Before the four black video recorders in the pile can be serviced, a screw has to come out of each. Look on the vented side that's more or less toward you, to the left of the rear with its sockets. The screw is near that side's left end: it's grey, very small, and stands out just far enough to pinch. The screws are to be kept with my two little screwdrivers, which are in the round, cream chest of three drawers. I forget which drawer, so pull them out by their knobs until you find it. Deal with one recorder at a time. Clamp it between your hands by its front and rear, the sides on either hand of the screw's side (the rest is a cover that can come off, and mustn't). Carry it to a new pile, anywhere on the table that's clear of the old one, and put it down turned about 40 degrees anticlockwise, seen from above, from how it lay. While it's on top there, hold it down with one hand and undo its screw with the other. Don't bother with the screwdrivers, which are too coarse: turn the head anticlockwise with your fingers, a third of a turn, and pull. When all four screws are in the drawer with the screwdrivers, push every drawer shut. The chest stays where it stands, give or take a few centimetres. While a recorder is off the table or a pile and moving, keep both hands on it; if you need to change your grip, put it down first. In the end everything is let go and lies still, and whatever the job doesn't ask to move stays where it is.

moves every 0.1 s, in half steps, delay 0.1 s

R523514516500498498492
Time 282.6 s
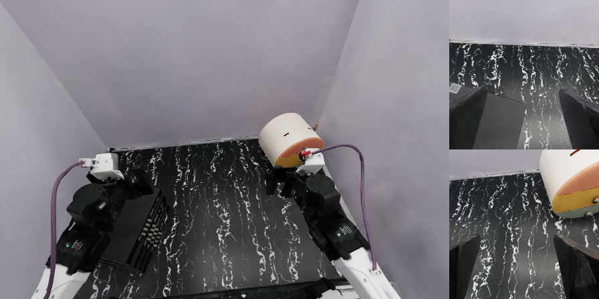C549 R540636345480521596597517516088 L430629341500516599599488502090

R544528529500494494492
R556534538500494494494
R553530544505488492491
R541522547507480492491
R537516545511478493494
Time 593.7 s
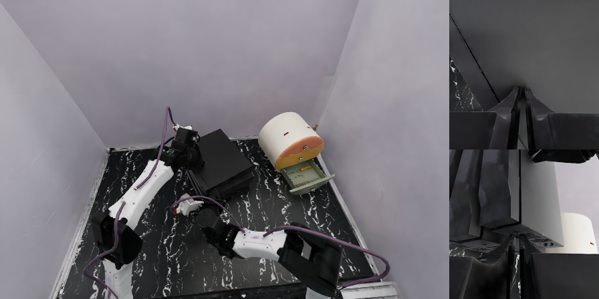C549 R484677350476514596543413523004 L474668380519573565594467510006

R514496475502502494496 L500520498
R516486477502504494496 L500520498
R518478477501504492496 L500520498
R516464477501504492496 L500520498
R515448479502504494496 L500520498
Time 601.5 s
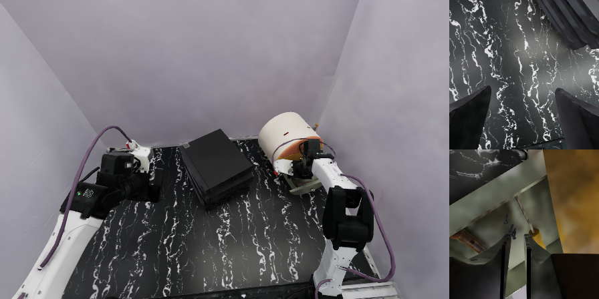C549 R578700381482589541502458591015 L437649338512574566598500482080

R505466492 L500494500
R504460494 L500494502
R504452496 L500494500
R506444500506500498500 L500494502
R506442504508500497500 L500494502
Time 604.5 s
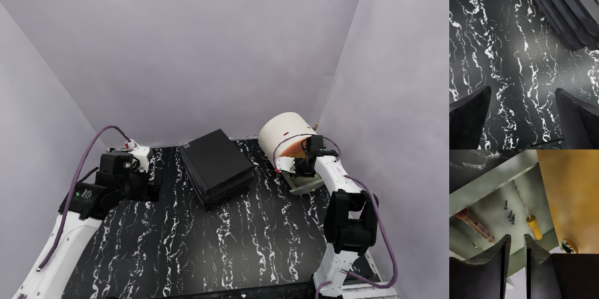C549 R579693377483590539503460592015 L437648338512574567598500483080

R509416457510514523500
R501426454516520533505
R494450447517524541505
R488486441513526549507
R488500447514528553500
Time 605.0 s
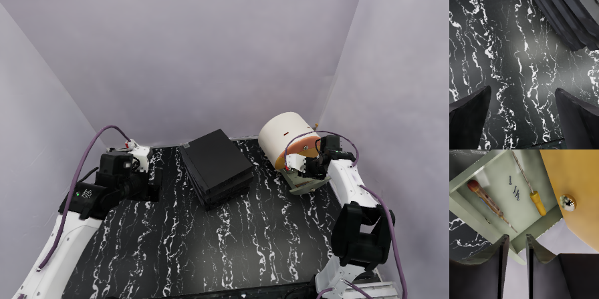C549 R583686368475584547522457588021 L437648338512574567598500483080

R487498459518528553505
R486488465522528554500
R486482469525528552505
R488482473525528552500
R489488479525528552505
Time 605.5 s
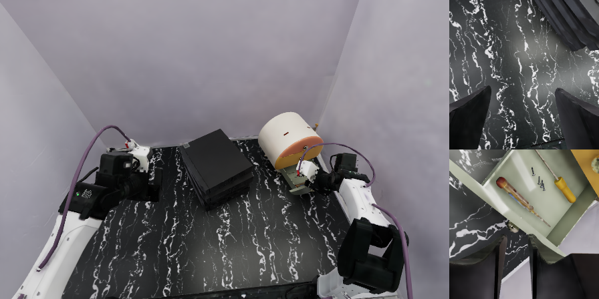C549 R584689359465573559550462578027 L437648338512574567598500483080

R491492487524526554500
R492498497525526552505
R494500504527526552500
R495502510527526552505
R499500514527526550500
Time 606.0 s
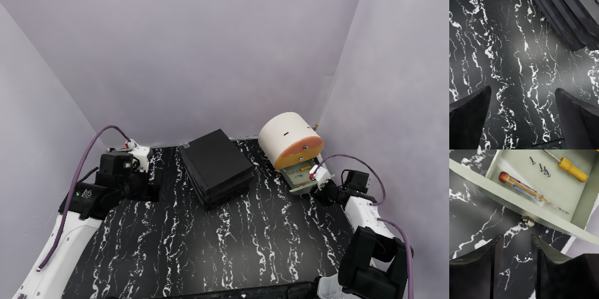C549 R586694356461560570572472564033 L437648338512574567598500483080

R503496518529526550500
R503498520529524548500
R503506518527524550505
R503510516523522548505
R499496516522516536500
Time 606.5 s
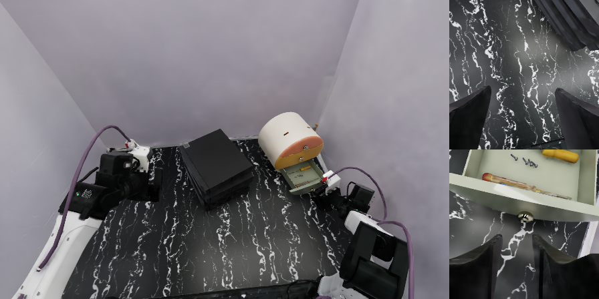C549 R589699357463542583588489545039 L437648338512574567598500483080

R497488522522512530500
R492482524520510525500
R493488520517508521500
R489490515513504517500
R485488515511502513500
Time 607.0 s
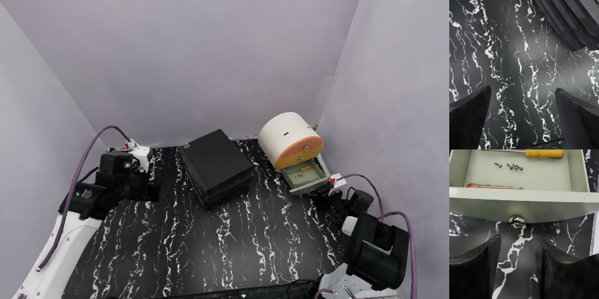C549 R590700361466531589593499536039 L437648338512574567598500483080

R483488517509500511500
R483492517507500509500
R483496513506500506500
R483494511506498504500
R485490507506498502500
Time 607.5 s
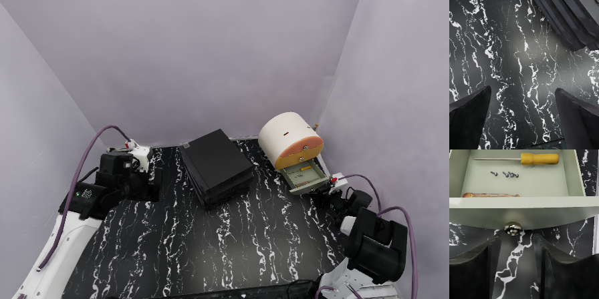C549 R590700363466528590594502535039 L437648338512574567598500483080

R488490505506498502500
R488490505
R488492503
R488494501
R490498499
